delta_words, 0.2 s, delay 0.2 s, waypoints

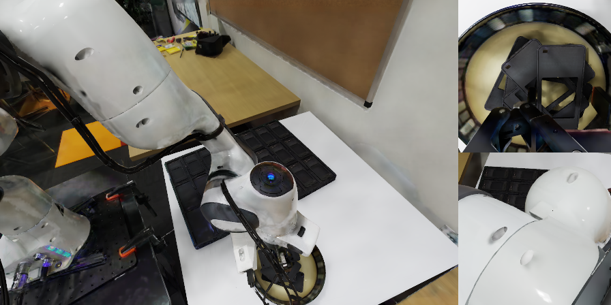R 70 634 227, 9 100 1, -17 0 99, 63. Camera 696, -7 71 70, 100 10 0

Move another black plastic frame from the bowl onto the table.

R right 1 down 13 near 2 tipaway 0 close 3
